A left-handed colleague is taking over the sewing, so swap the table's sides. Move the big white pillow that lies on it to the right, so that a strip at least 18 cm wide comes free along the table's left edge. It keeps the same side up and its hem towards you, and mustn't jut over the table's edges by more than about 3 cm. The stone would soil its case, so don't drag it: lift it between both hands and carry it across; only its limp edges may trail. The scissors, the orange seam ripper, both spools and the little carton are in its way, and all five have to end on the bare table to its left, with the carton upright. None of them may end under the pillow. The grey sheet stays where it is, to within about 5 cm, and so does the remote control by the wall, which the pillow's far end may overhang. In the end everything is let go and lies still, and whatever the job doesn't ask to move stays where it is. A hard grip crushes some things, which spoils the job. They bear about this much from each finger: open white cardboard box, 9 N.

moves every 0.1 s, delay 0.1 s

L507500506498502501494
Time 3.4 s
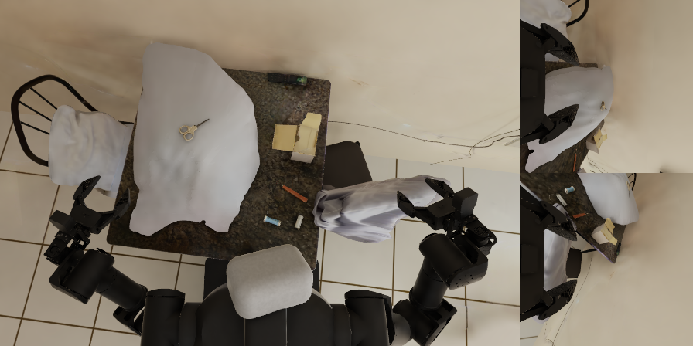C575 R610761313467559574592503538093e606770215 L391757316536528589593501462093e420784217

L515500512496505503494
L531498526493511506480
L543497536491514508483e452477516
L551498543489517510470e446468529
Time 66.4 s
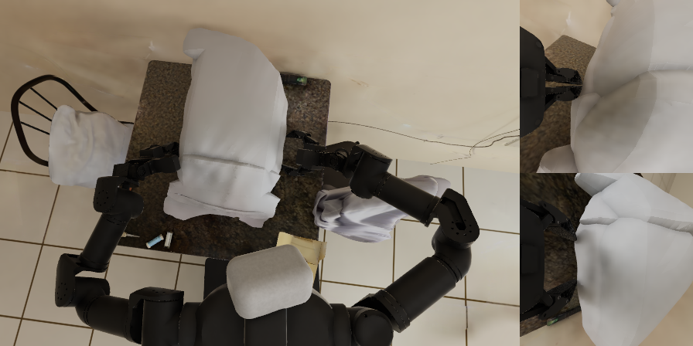C575 R519792349434565537515463592093e616717266 L431794353540574555517553417000e382753235

R519496485501499503500 L565501491501509497500
R504505488501497503500 L550512491500508497500
R492513491501496503500 L538519491500507496500
R482516492500496504500 L528523492500506496500
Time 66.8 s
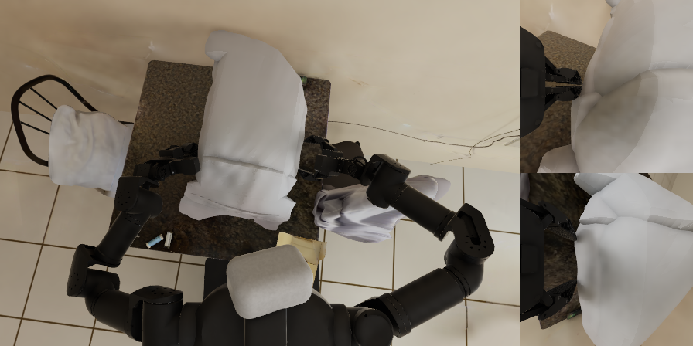C575 R532796347436566540519463591093e622718258 L445797353541573554513554417000e387758238

R479517493500496504500 L525525492499505497500
R478516493501495504500 L525526492499505497500
R478516494501495504500 L526526492499505496500
R478514494500496504500 L525523492499505496500
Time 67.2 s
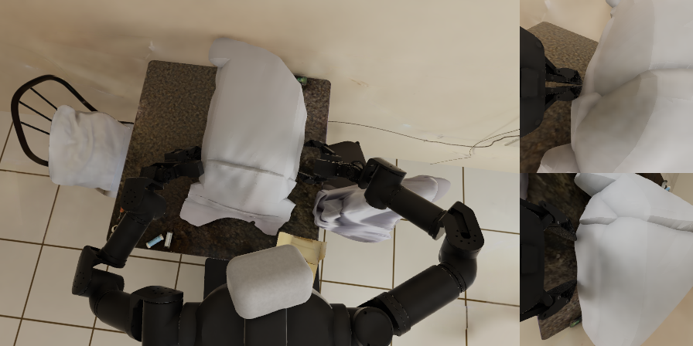C575 R532807347436565540519463591093e620722260 L445808354541573554513554417000e389760238

R477511493500496504500 L525519492500505496500
R482500493501495504500 L522509493500505496500e508510497
R488496492500496503500 L520501492499506496500e506507498
R501495491499497502500 L511494495500505496500
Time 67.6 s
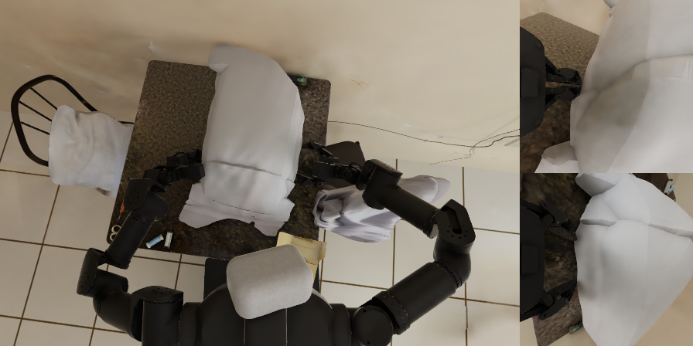C575 R532812347434564540518462591093e619725261 L445816354541574554513554417000e390763237

R513494490500497502500 L501493497500504496500
R524494492500497502500 L485493501501503498500
R533494497 L471494505
R538496499 L468496505
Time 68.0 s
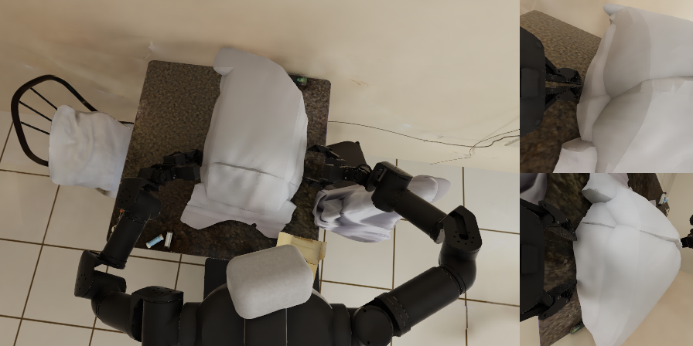C575 R538811344431563536515463592093e621724257 L443814353547572552510554416000e389761236

R537496498 L470495504
R528495499 L476493503
R522494500 L481492503
R510494500 L491495502
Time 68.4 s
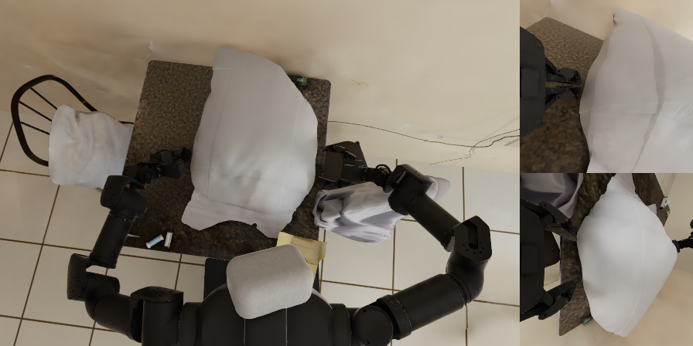C575 R551809343431563536516464592093e625723252 L433812355547572552510554416000e386758236

R504496502 L496497502
R500498501 L499498500
R500498501
R500498501
R500498501
R500498501
hold
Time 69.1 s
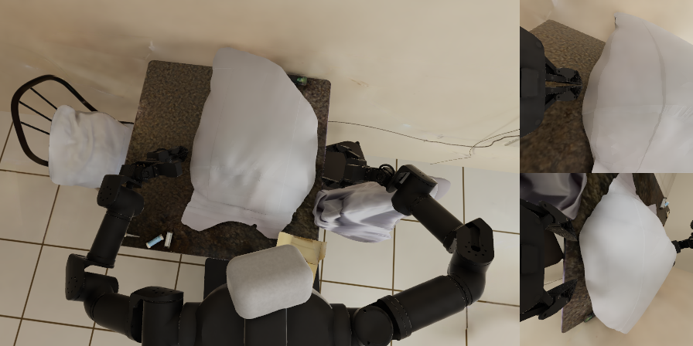C575 R553808343432563537516464592093e625722251 L431811355547572552511554416000e385757236

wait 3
R504492500 L495492499
R509484500 L491484498
R518466502 L484471487497499496516
R524454502 L482463474494499492516
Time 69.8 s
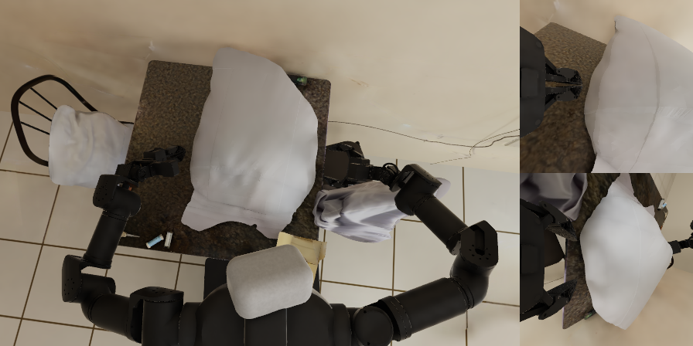C575 R555804342432563536515464592093e627721248 L429806353548572551512552415001e383755234

R530450505498509504500 L484469457490498485540
R531454505495517508500 L491479442486498478540
R532460502491523511500 L494488435483498476540e499503455
R532463502489527513500 L496488436483497476540e507512455
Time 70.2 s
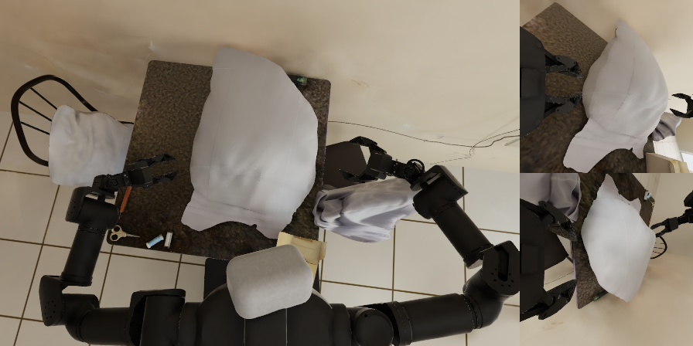C575 R568786344434561544534472590093e631716237 L426795333566565539524532408043e378749221

R530467502489527513500 L508490438483498475540
R528469502490525513500 L516492439484500476532
R520476502494518509500 L529496443491507486519
R513483502496512505500 L538500448498514494508
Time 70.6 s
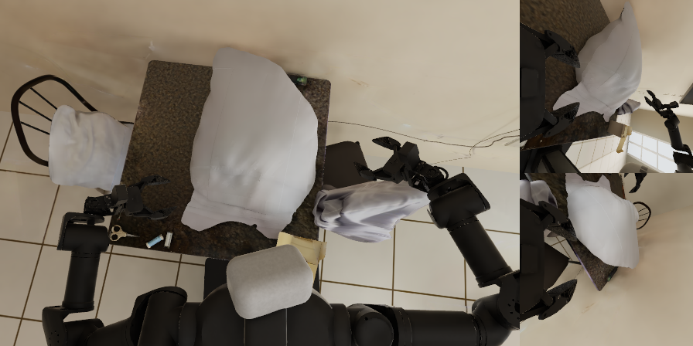C575 R581774344442558558568495573093e633713225 L431791308585547525528500404088e382753206

R504492501498505503500 L548502454501516496500e510509486
R501496501 L553506459500516496500e511511491
L558506461500516496500
R501502499 L559506463500516496500
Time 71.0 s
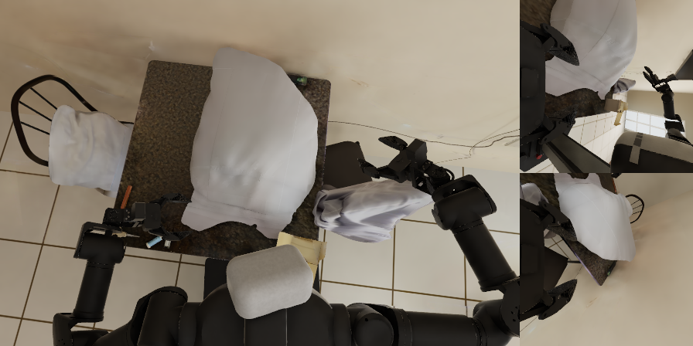C575 R583770345444557561573500568093e634713223 L450792289591542505506499400093e385756200

R500502499 L561508466500516496500
R500502499 L562510469500516496500
L564512475500511496500e517523511
L566514480499505496500e524527505
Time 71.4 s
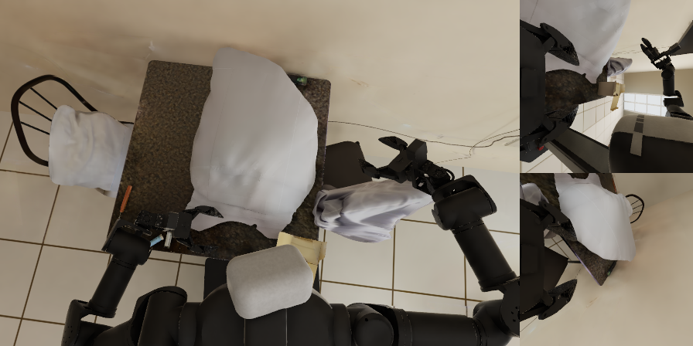C575 R583770345444557561574500568093e634713223 L474796277591538486485500401093e388761204

L568514484499503495500
L567515487499504496500
L564515490499504496500
L561515491499503496500
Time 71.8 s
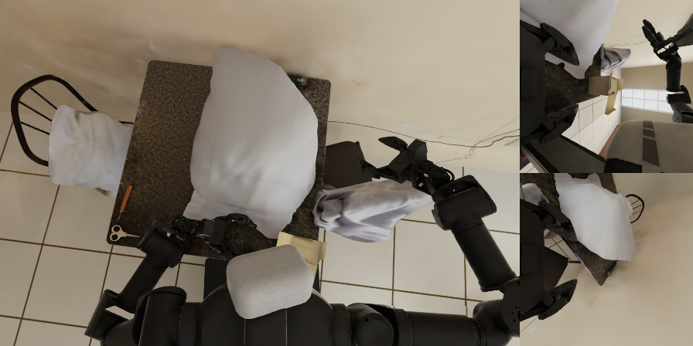C575 R583770345444557561574500568093e634713223 L500803271592534482481500402093e398771207

L545511493499502497500
L531507494499502498500
L514504499e513507501
L505501500e507504499
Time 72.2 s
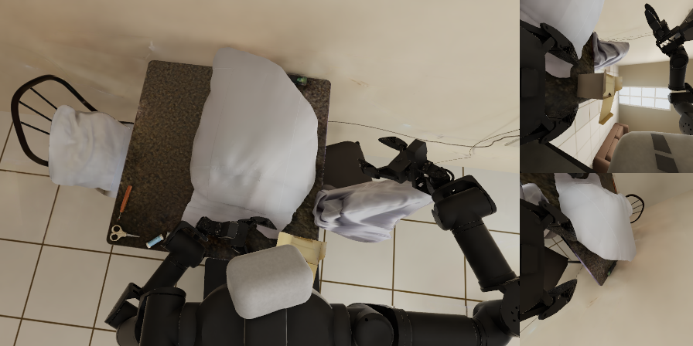C575 R583770345444557561574500568093e634713223 L515806269593531479478499403093e407778211

hold
hold
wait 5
L509502498
L517504495501499500500
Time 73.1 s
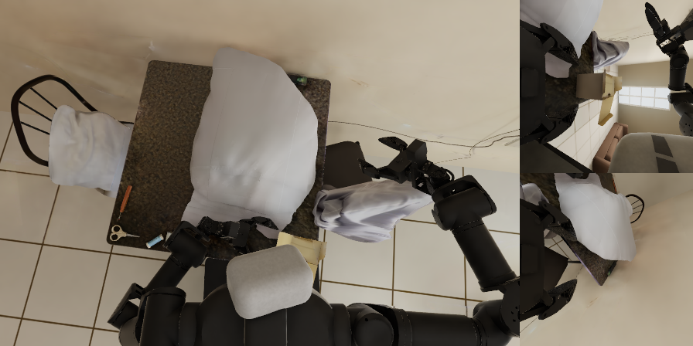C575 R583770345444557561574500568093e634713223 L516807269593531479478499402093e409779211

L526503491
L529503489500499499500
L529500490
L526500491
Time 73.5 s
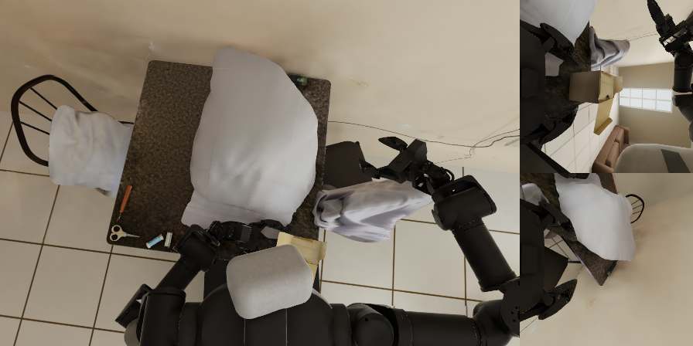C575 R583770345444557561574500568093e634713223 L526809267593531481480500402093e413781210

L523499493
L521499494
L513499496500501500484
L505499498500501500484
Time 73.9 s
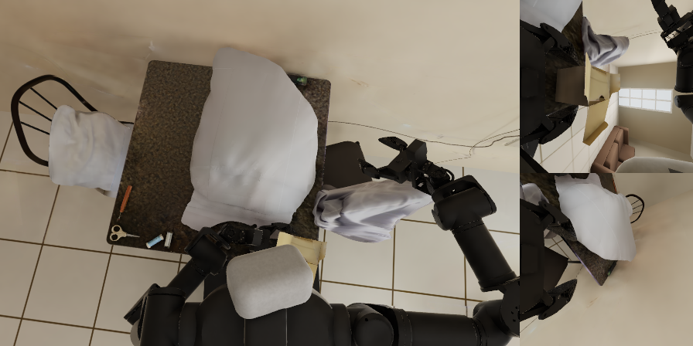C575 R583770345444557561574500568093e634713223 L534809265593531481480500402092e418783210

L501500500500500500487
L501500499500500500494
hold
hold
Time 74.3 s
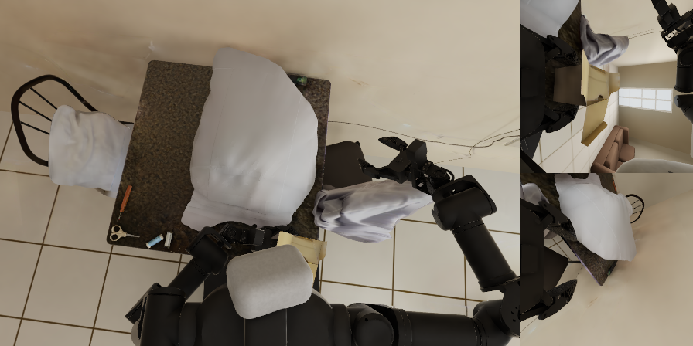C575 R583770345444557561574500568092e634713223 L535809265593531481480500402078e419783211

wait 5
L500500499500500500505
L500500499500500500505
hold
hold
hold
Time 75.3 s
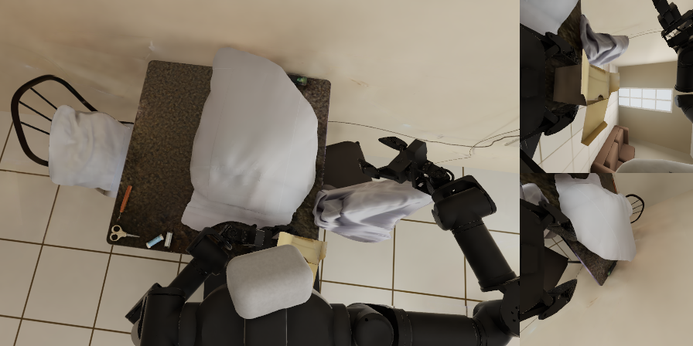C575 R583770345444557561574500568092e634713223 L535809264593531481480500402082e419783211

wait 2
L500500501500500500494
L500500501500500500494
L500500500500500500495
hold
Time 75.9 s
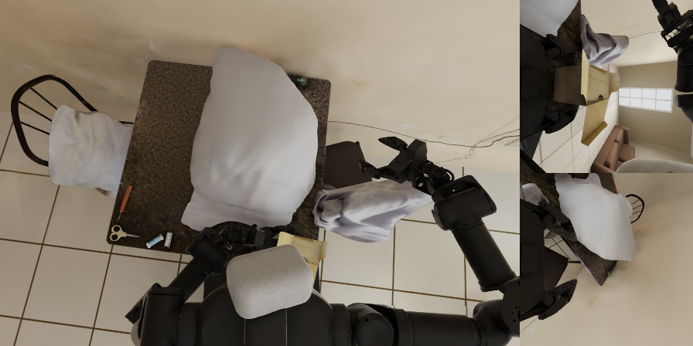C575 R583770345444557561574500568092e634713223 L535809264593531481480500402078e419783211

hold
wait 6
L497494501
L495488501
L491477503
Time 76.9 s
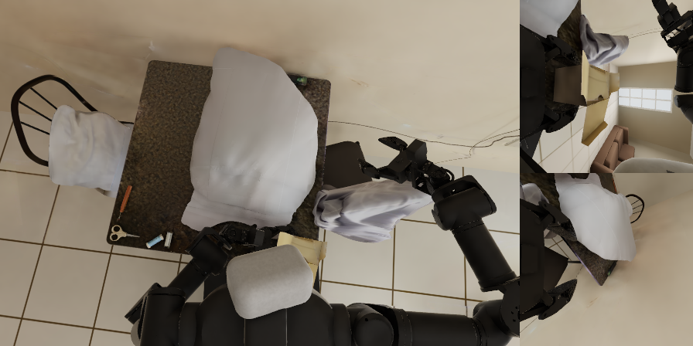C575 R583770345444557561574500568092e634713223 L534808264593531481480500402078e418783211

L488471503
L490474504
L492481503
L496490501
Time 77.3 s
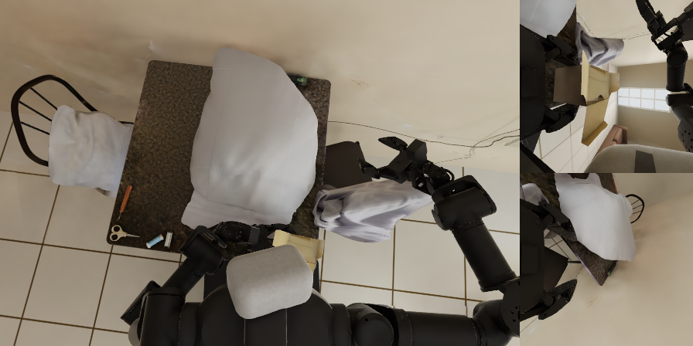C575 R583770345444557561574500568092e634713223 L531798265593531481480500402078e416782211

L498496501
hold
hold
L490498502
L481496503500499500500
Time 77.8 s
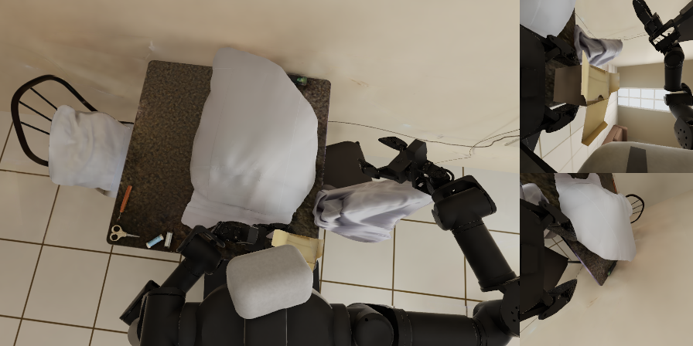C575 R583770345444557561574500568092e634713223 L529796265593531480479500402078e414782210

L461494507500497500500
L447492508500497500500
L435493513500495501500
L432492513500495501500
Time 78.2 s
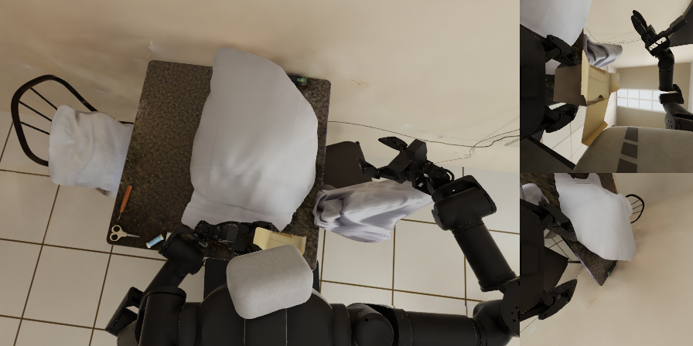C575 R583770345444557561574500568092e634713223 L513793267594529483482499402078e406776205

L430495514501494502500
L430497515501493502500e488482476
L430499515500491502500e495486474
L430499517500488501500
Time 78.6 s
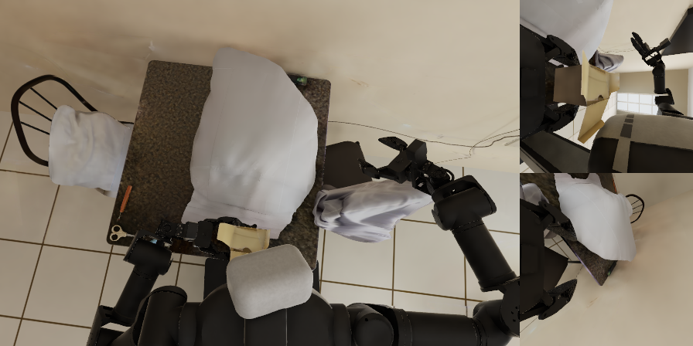C575 R583770345444557561574500568092e634713223 L486790271595530489489500401078e398768196

L429501517500488501500
L429503517499488501500
L430503518499488500500
L430502518500488500500
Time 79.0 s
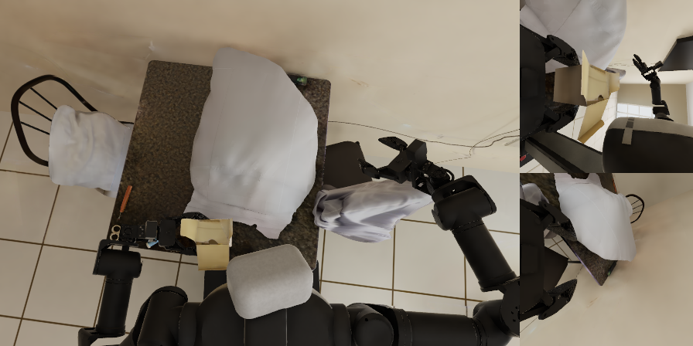C575 R583770345444557561574500568092e634713223 L458789277595530504504500400078e397764189

L432503523500488501500
L434503528500487501500e485492511
L439502537500485500500e483492516
L442505543500484501500
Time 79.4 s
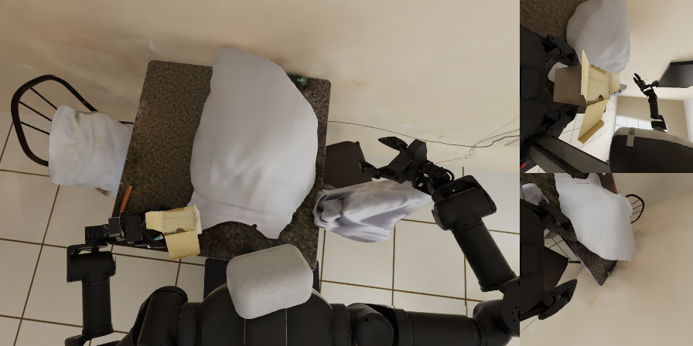C575 R583770345444557561574500568092e634713223 L432790287593530520521499402078e394762192

L450504550500483501500
L455504556500482500500
L461504558500483500500
L463506559500483500500
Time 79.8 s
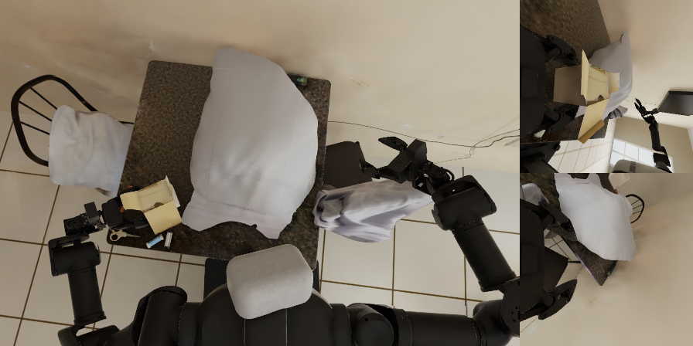C575 R583770345444557561574500568092e634713223 L412792308585531542544499410078e390763201

L470516552501485500500
L475528543500488500500
L488534523499494499500
L497533508
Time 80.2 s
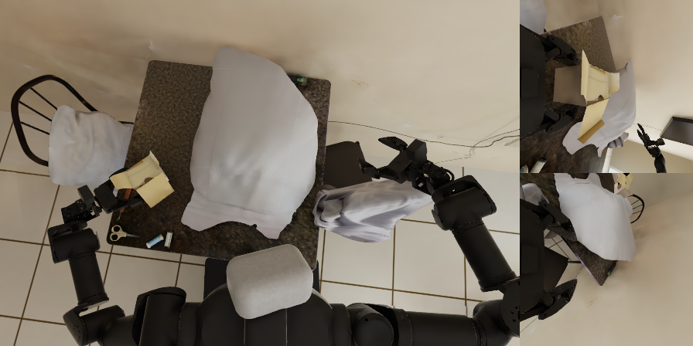C575 R583770345444557561574500568092e634713223 L400800327576531558561500420078e390765213

L501527501
L501520500
L501509501500500500516
L501504500500500500516
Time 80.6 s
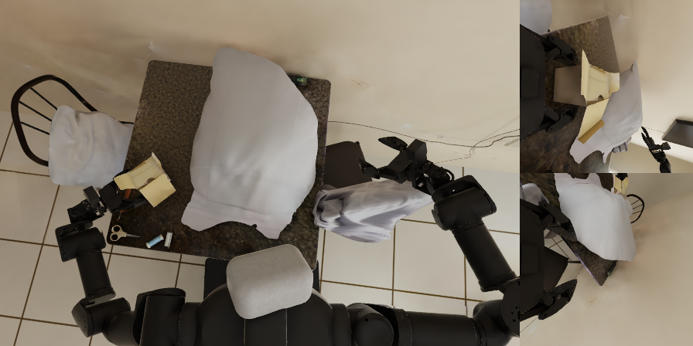C575 R583770345444557561574500568092e634713223 L399809328575531558561500421079e393768218

L501501500500500500513
L501502500500499500506
hold
hold
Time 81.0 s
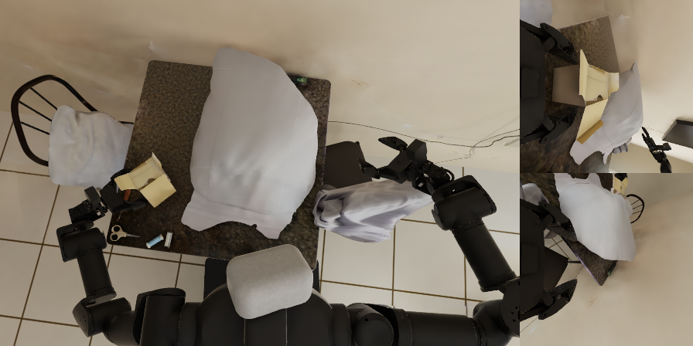C575 R583770345444557561574500568092e634713223 L400809328575531558561500421093e393768218

hold
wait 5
L493498494
L486496489
L475493482
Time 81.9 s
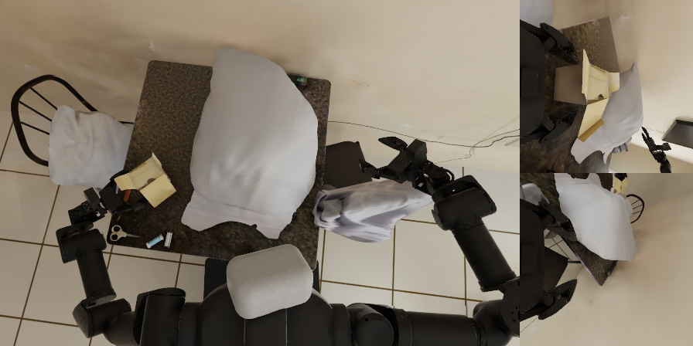C575 R583770345444557561574500568092e634713223 L398809327575531559562500421093e393768217

L468491477
L467478477
L471465479
L476453483
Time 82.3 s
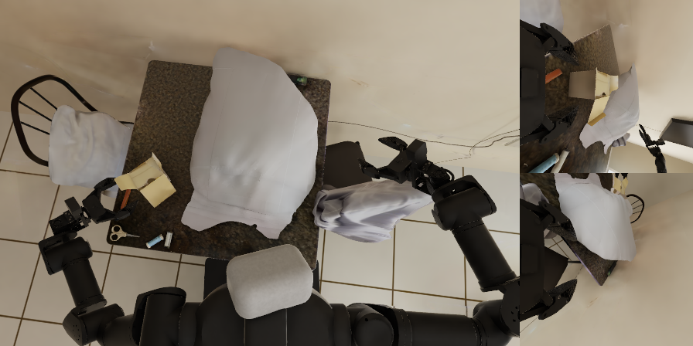C575 R583770345444557561574500568092e634713223 L387802318575530559562499422093e389764212

L479449484
L485460488
L489473492
L495488496
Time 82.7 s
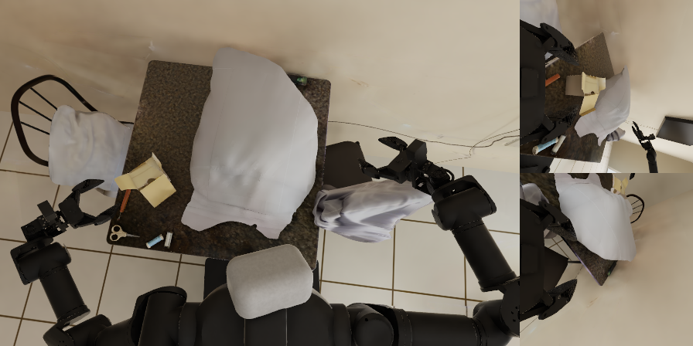C575 R583770345444557561574500568092e634713223 L380785313575531559562500422093e384757207

L499495499
hold
hold
hold
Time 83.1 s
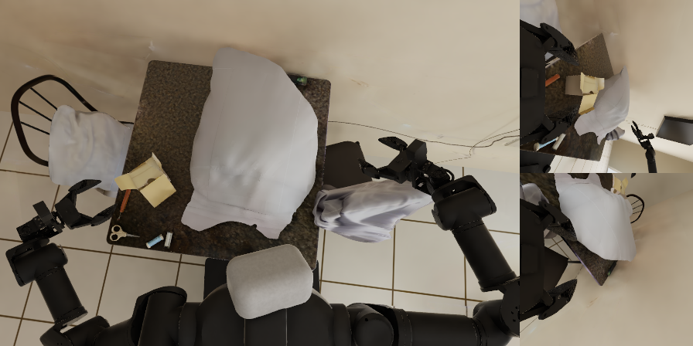C575 R583770345444557561574500568092e634713223 L379783312575531559562500421093e384756206

hold
hold
hold
hold
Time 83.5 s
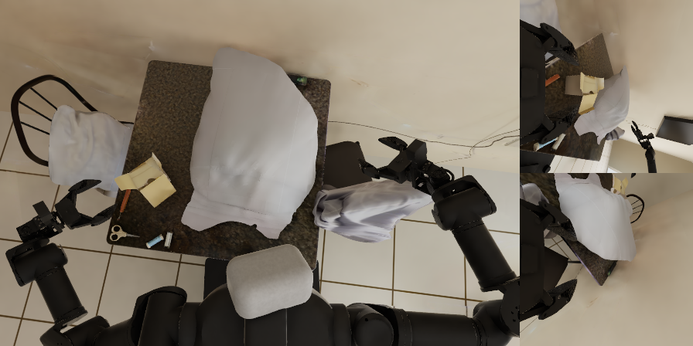C575 R583770345444557561574500568092e634713223 L379783312575531559562500421093e384756206

hold
hold
hold
hold
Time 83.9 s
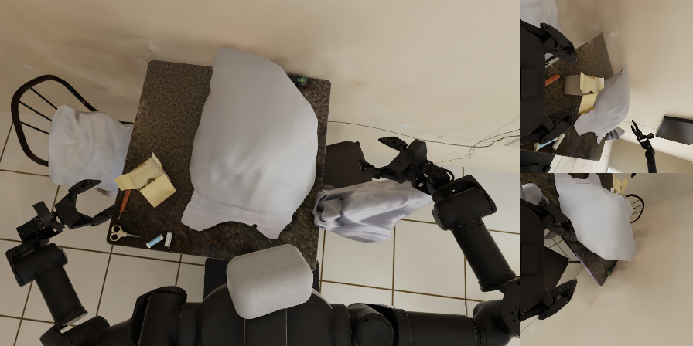C575 R583770345444557561574500568092e634713223 L379783312575531559562500421093e384756206

hold
hold
hold
hold
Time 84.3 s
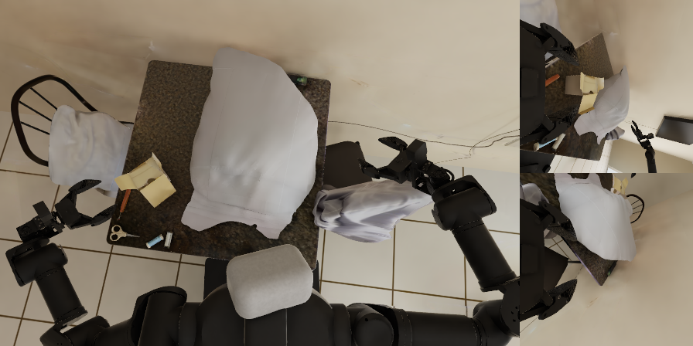C575 R583770345444557561574500568092e634713223 L379783312575531559562500421093e384756206

done
